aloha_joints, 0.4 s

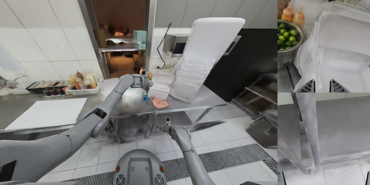R joints -68 0 0 -103 0 -54 -1, 452 -237 -133, 52 -2 -85, -1 -100 2, 119. L joints 17 5 29 -90 -59 54 33, 718 -105 228, 70 -44 -56, -33 -90 29, 21. Camera 63 23 689, 75 -1 -66, 0 -100 1
[0.304, 0.091, 0.512, -1.577, -1.036, 0.938, 0.571, 0.17, -1.180, -0.001, 0.000, -1.798, 0.001, -0.940, -0.019, 0.99]

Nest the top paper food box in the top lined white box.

[0.314, 0.104, 0.487, -1.634, -1.071, 1.005, 0.606, 0.18, -1.180, -0.001, 0.000, -1.798, 0.001, -0.940, -0.019, 0.99]
